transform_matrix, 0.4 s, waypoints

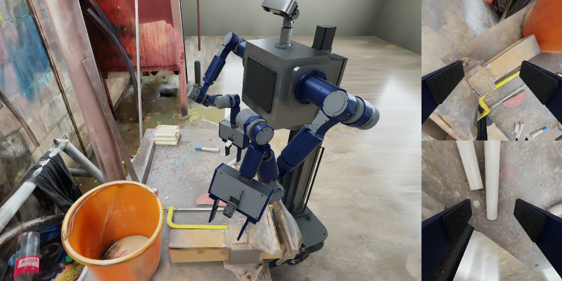R 146 -75 51, 0 1 -100, 44 -90 -1, 64. L 387 402 211, 27 1 -96, 62 -77 16, 86. Camera 582 817 820, -28 -78 -56, -94 34 0
right matrix: 0.900 0.437 -0.002 0.146 0.436 -0.900 0.013 -0.075 0.004 -0.013 -1.000 0.051; gripper: 0.064
left matrix: 0.735 0.622 0.270 0.387 0.643 -0.766 0.013 0.402 0.215 0.164 -0.963 0.211; gripper: 0.086

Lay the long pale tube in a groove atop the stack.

right matrix: 0.900 0.436 0.000 0.145 0.436 -0.900 0.006 -0.076 0.003 -0.006 -1.000 0.024; gripper: 0.048
left matrix: 0.734 0.623 0.270 0.387 0.645 -0.764 0.013 0.402 0.214 0.165 -0.963 0.211
